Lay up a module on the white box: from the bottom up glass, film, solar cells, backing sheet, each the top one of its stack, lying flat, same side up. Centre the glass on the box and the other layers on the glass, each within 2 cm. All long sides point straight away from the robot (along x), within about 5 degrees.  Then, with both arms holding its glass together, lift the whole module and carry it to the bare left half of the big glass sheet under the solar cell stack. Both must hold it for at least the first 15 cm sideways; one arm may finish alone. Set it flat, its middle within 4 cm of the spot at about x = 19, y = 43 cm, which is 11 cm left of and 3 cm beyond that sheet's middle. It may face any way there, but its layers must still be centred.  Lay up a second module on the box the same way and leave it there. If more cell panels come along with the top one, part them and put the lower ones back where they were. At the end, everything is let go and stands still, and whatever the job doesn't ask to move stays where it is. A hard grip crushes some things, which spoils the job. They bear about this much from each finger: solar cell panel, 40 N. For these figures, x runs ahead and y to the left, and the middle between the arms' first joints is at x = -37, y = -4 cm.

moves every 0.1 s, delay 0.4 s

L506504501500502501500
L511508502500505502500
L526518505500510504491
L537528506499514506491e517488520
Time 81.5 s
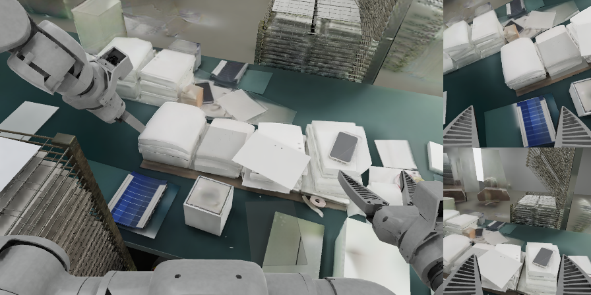C547 R580626350500532595600501500119e587653220 L441631398501582557582531452119e385556299

L547537506499518507488e523487528
L552537508500521508492
L555541507499522508487
L554545506498521508491
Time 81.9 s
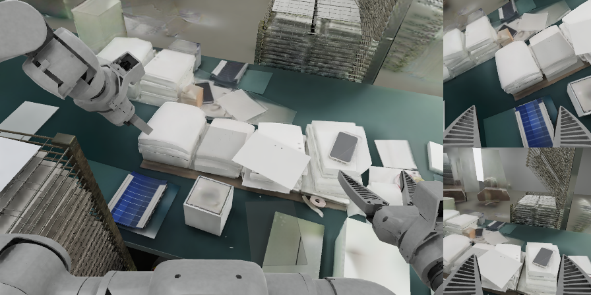C547 R580626350500532595600501500119e587653220 L450637400505582556574535442109e388555304

L554545505498521509488
L555544506498521509492e543501541
L556543506498521508487e546503538
L555541506499521508491
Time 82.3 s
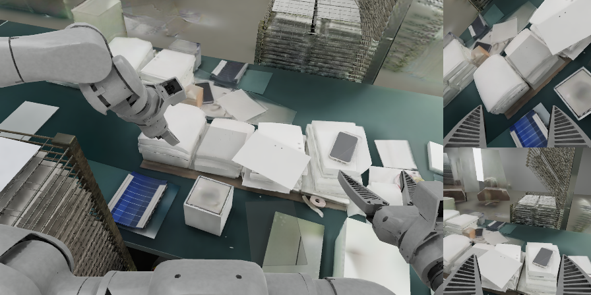C547 R580626350500532595600501500119e587653220 L469648404511582556552543426094e397553317

L555541506499521508488
L556542505499522508492
L557541505499522508487
L556542505498521508491
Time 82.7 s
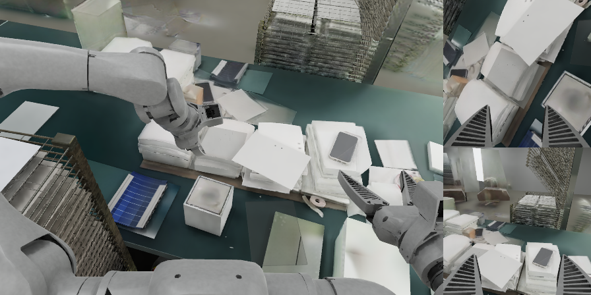C547 R580626350500532595600501500119e587653220 L493666409517585550518547414073e416555334

L556541505499521508487
L557541505499522508491
L552537503499520507490
L547532503500517506494
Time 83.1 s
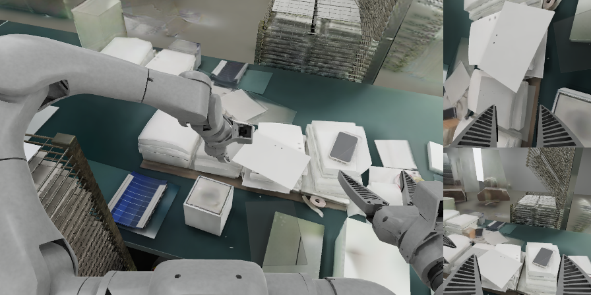C547 R580626350500532595600501500119e587653220 L515682413522588543486547413055e436561345

L534523502500512505495
L522516500499508503500
L510508500500504501500
L504503499
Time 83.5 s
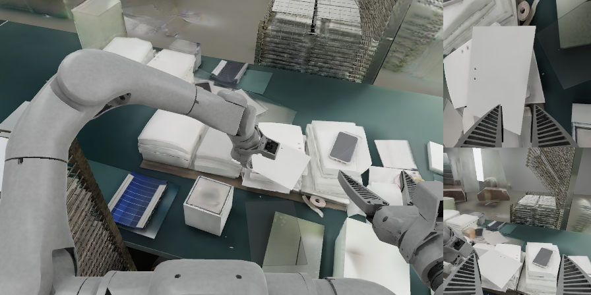C547 R580626350500532595600501500119e587653220 L535696416523590537458544421040e455569349

hold
hold
hold
L500506501
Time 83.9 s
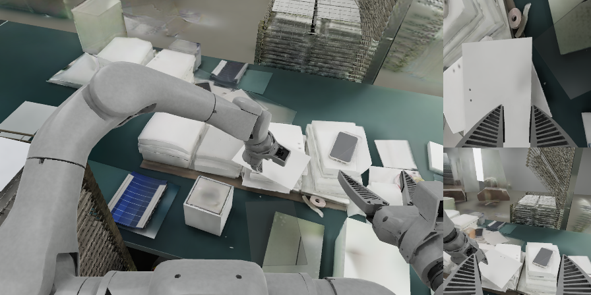C547 R580626350500532595600501500119e587653220 L540700416523591535451542423038e463573349

L499511502
L498520502
L499526502
L500526500
L502522500
L504513504
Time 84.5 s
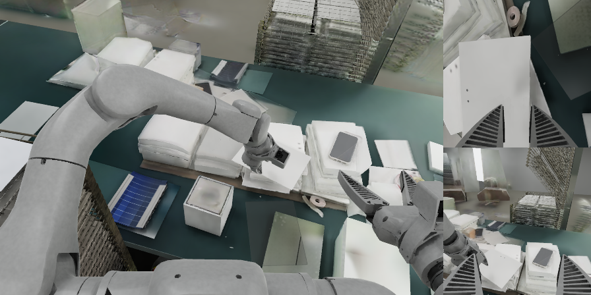C547 R580626350500532595600501500119e587653220 L540704417523591535451542424038e463576350

L506506507
L504502504499500500469
L501502500499500500469
L499502498499500500485
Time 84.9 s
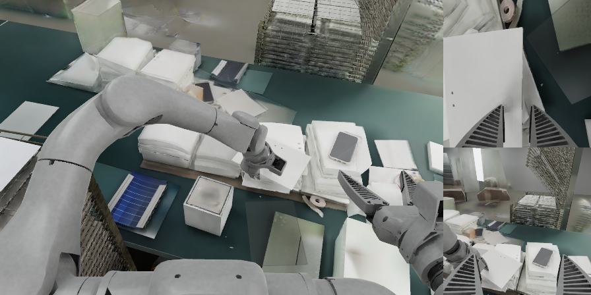C547 R580626350500532595600501500119e587653220 L540712417523591535451542424038e465580352

L499502498500500500486
L499496498500500500486
L499489498
L504486497499495501490
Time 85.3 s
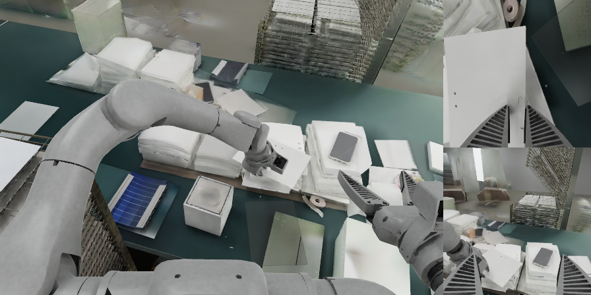C547 R580626350500532595600501500119e587653220 L541712419523591535451542424022e466582352

L509486497499490500488
L513492496500486500489
L515497495500484501491
L516502492500483501492e530521491
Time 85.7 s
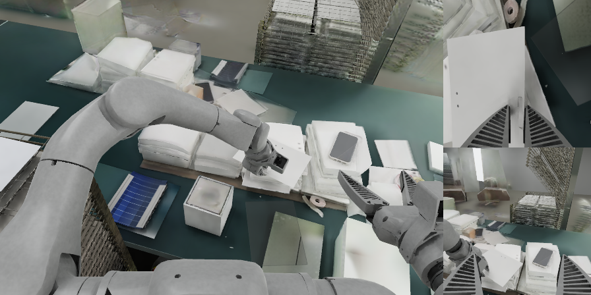C547 R580626350500532595600501500119e587653220 L542709418523591535453542422019e468581351

L517502492500483500493e531525488
L513509492499485501493
L512512491499487501490
L507515490499492500490
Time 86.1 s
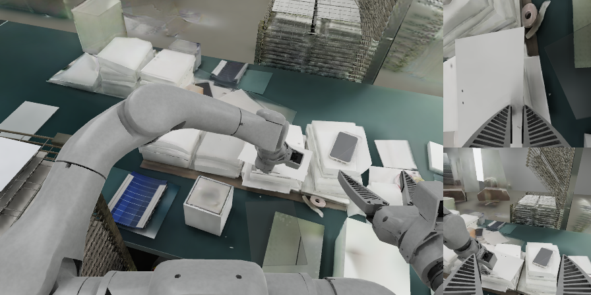C547 R580626350500532595600501500119e587653220 L549706417515590540471543414014e477584347

L500521491498497500490
L498514494498499501514
L499507496498500501507
L499504496499499500521
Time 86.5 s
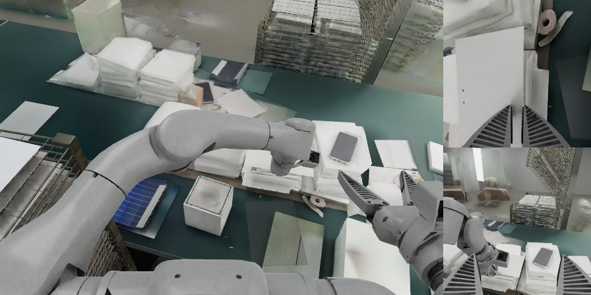C547 R580626350500532595600501500119e587653220 L554708416508590543486544411014e486593343

L499500500500499500516
L498497496500500500509
L497494493
L497482496
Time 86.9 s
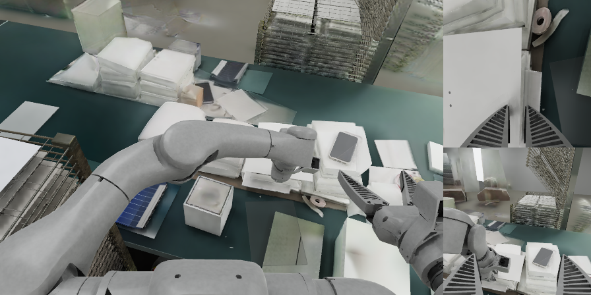C547 R580626350500532595600501500119e587653220 L554712414507591541486542410028e486597343

L498472499
L499472502
L498477502
L498486501
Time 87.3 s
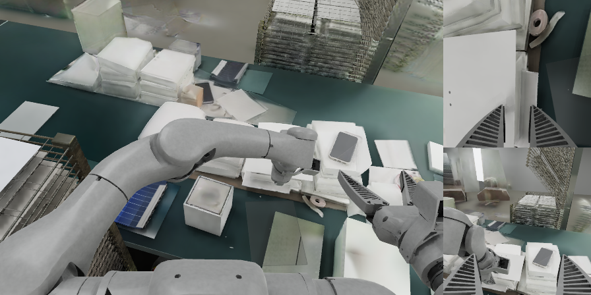C547 R580626350500532595600501500119e587653220 L554709412508591541485542410036e485595344

L499494500e502492496
L499498499e503495497
L502496502
L502498501
